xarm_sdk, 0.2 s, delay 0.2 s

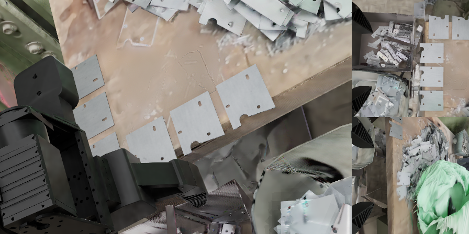R 374 -235 117, 81 11 -58, 13 -99 0, 94. L 339 55 82, 11 2 -99, 17 -99 0, 94. Camera 72 -243 702, 49 34 -80, -12 -88 -45
right.set_servo_cartesian([373.8, -234.7, 116.5, 179.6, -54.5, 8.0])
right.set_gripper_position(850)
left.set_servo_cartesian([339.1, 55.5, 81.9, 179.8, -6.6, 9.5])
left.set_gripper_position(846)

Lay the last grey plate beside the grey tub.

left.set_servo_cartesian([339.0, 57.0, 83.7, 179.8, -6.8, 9.6])
